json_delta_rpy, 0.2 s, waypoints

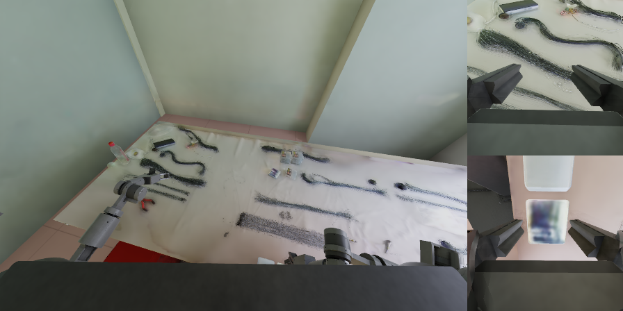R 184 -236 24, 4 14 -99, 98 -22 1, 72. L 678 471 88, 72 1 -70, 1 -100 0, 74. Base. Camera 108 -2 863, 69 1 -72, 1 -100 0

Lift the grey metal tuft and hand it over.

{"right": {"position": {"x": 1.2, "y": -5.3, "z": 33.2}, "rotation": {"roll": -0.2, "pitch": 0.2, "yaw": -0.6}, "grip": 1.00}, "left": {"position": {"x": -29.0, "y": -31.1, "z": -1.6}, "rotation": {"roll": 0.5, "pitch": 3.9, "yaw": -0.9}, "grip": 0.93}}
